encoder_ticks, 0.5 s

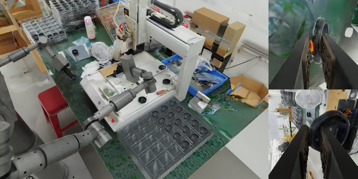R joints 154 -105 -57 -34 54 81 0, 621 45 268, 1 91 -41, 4 -41 -91, 11. L joints 84 108 -116 -91 -49 85 -10, 383 399 48, 27 -66 -70, 27 -65 71, 10. Camera 176 -721 1007, 40 55 -74, 81 -59 0
3800,848,1394,1665,2662,2967,2043,11,3006,3282,731,1012,1486,3015,1936,10

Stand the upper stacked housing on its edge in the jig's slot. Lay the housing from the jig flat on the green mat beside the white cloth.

3801,847,1393,1669,2661,2962,2039,7,3007,3283,731,1016,1486,3012,1941,5
